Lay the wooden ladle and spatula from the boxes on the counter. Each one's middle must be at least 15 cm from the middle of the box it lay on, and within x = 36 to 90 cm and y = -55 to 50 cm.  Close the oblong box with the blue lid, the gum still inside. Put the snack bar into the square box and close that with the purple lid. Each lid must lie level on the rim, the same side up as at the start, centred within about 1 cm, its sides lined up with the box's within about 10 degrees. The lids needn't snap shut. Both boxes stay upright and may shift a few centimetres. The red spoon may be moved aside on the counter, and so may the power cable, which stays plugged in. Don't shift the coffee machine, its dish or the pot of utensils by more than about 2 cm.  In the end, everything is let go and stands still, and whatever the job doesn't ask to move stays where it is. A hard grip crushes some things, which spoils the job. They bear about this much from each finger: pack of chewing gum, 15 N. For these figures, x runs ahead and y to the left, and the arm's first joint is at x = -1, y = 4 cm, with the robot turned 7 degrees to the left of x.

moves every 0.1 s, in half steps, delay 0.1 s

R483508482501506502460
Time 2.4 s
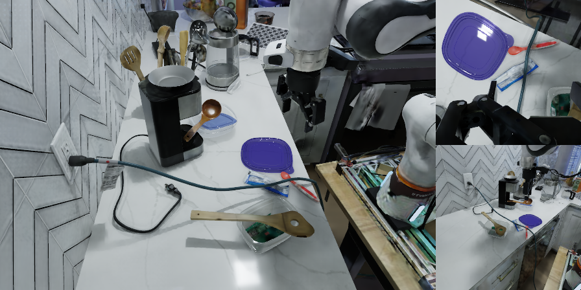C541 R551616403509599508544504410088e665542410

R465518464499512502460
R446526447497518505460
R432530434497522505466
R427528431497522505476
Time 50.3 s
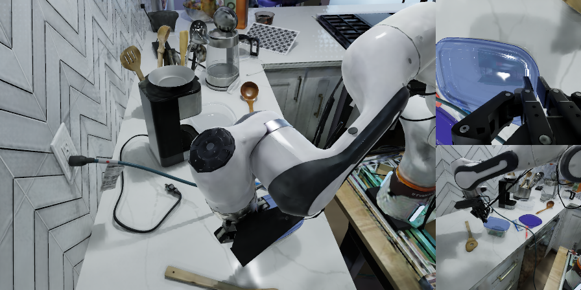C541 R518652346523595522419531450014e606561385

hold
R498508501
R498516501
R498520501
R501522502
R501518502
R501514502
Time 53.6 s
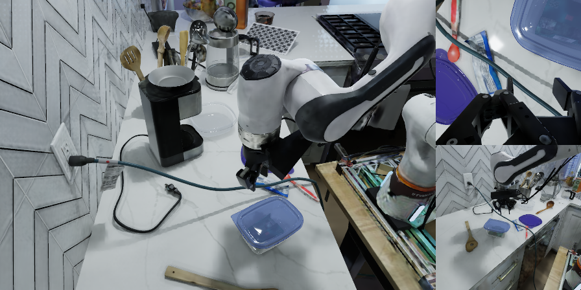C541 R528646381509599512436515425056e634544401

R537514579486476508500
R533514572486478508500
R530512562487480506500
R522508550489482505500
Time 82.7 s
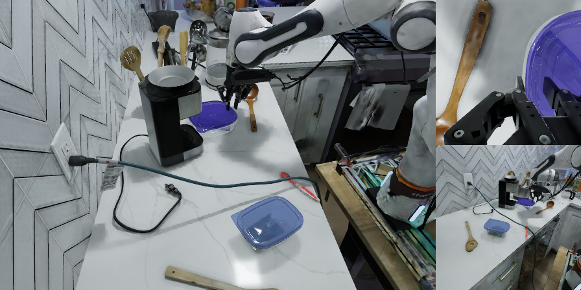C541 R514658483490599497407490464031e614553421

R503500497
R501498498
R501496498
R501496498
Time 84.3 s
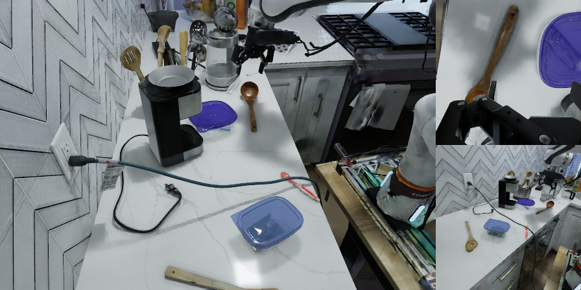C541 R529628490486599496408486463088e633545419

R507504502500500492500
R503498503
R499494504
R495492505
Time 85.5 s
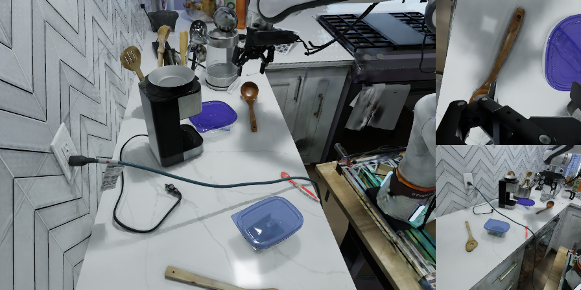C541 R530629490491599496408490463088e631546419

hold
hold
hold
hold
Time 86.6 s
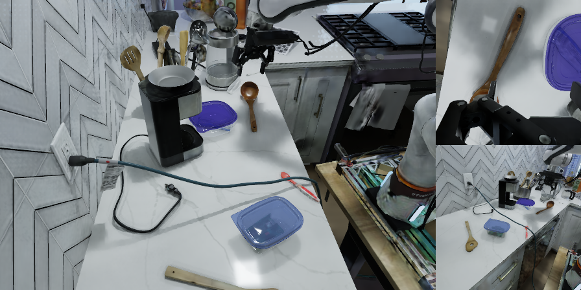C541 R530629490491599496408490463088e631546419

done
